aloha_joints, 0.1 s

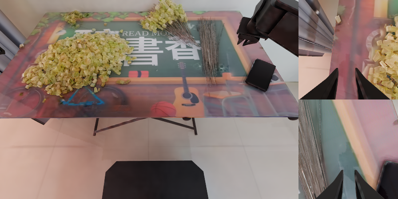R joints -63 40 65 -69 -70 -48 68, 705 -366 72, 32 -14 -94, -39 -92 0, 19. L joints 55 -62 -51 48 73 -13 -53, 643 618 89, 52 5 -85, 11 -99 0, 29. Torso joints 120. Base. Camera 220 25 441, 50 0 -87, -1 -100 -1
[0.960, -1.080, -0.899, 0.833, 1.272, -0.222, -0.918, 0.29, -1.107, 0.692, 1.142, -1.204, -1.224, -0.840, 1.183, 0.19, 0.120, 0.000, 0.000, 0.000]

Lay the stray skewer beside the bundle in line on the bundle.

[0.960, -1.080, -0.899, 0.833, 1.272, -0.221, -0.918, 0.30, -1.107, 0.692, 1.142, -1.204, -1.224, -0.840, 1.183, 0.20, 0.120, 0.008, 0.002, 0.000]
